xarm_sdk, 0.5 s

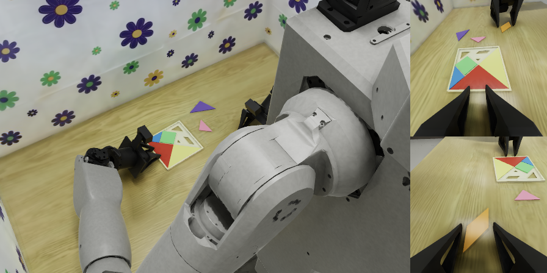R 369 -75 13, -12 78 -61, 99 12 -5, 60. L 460 192 17, 11 -82 -56, -99 -7 -8, 30. Camera -206 431 1068, 50 -31 -81, -53 -85 0
right.set_servo_cartesian([368.7, -75.4, 12.6, -175.2, -52.1, 92.8])
right.set_gripper_position(564)
left.set_servo_cartesian([460.4, 191.5, 17.4, -171.6, -55.3, -92.6])
left.set_gripper_position(284)

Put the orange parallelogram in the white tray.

right.set_servo_cartesian([369.1, -73.0, 12.5, -175.3, -52.2, 93.1])
right.set_gripper_position(511)
left.set_servo_cartesian([458.9, 192.9, 15.5, -172.5, -55.1, -91.7])
left.set_gripper_position(289)
